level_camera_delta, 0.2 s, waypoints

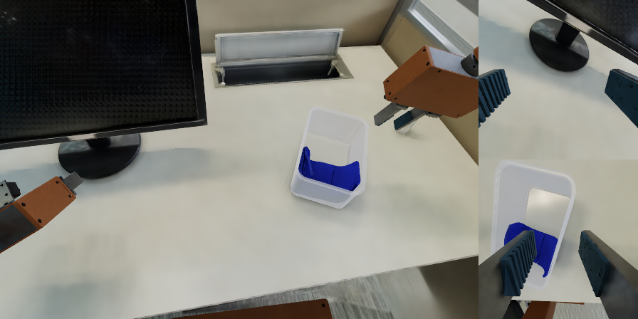R 339 382 373, -20 96 19, 98 21 -3, 39. L -317 432 210, -9 63 77, 84 -36 40, 88. Camera 565, 4 82 57, 100 -5 0

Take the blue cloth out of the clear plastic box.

R444502461499500501490 L500501500500500500500
